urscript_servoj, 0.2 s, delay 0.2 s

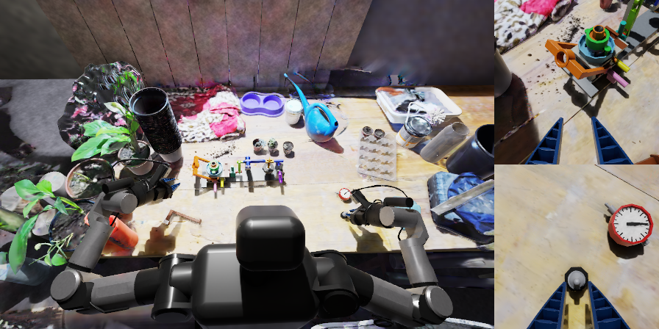R joints 30 -70 -33 -110 -92 66 -129, 295 -446 60, 39 25 -88, 57 -82 2, 22. L joints 10 80 18 -115 105 48 120, 410 311 170, 60 -48 -64, -63 -78 0, 29. Camera -89 27 1154, 51 -2 -86, -3 -100 1
servoj([0.5227, -1.2290, -0.5713, -1.9182, -1.6006, 1.1456, -2.2574]) # right
rq_move(199) # right
servoj([0.1763, 1.3957, 0.3077, -2.0086, 1.8268, 0.8375, 2.0935]) # left
rq_move(183) # left

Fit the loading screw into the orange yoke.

servoj([0.4853, -1.2331, -0.5025, -1.9081, -1.5756, 1.1127, -2.2504]) # right
rq_move(255) # right
rq_move(185) # left
